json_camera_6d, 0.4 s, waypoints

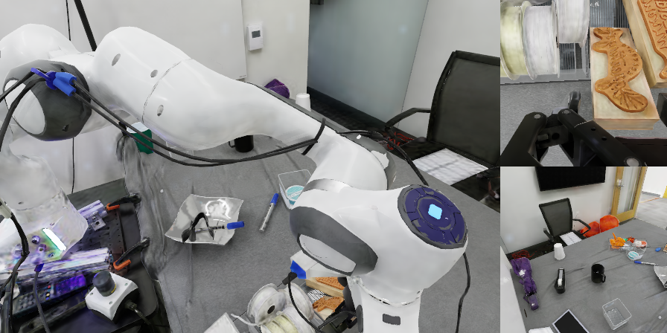R 182 276 539, 0 67 74, 83 -42 38, 73. Camera 635, -7 -82 -57
{"arm": {"position": [0.182, 0.276, 0.539], "rotation": [-0.562, -0.615, 0.553, 0.827, -0.417, 0.377], "gripper": 0.073}}

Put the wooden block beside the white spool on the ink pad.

{"arm": {"position": [0.182, 0.277, 0.539], "rotation": [-0.562, -0.614, 0.554, 0.827, -0.417, 0.377], "gripper": 0.069}}
